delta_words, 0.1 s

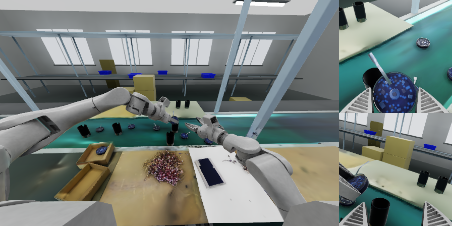R 151 364 526, -37 24 90, 88 -21 42, 82. L 28 382 565, 48 65 59, 77 0 -63, 64. Base. Camera 573, 0 50 87, 100 0 0

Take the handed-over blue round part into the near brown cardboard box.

R right 5 up 4 cw 1 tipleft 2 open 2 L up 1 close 40 B500500500
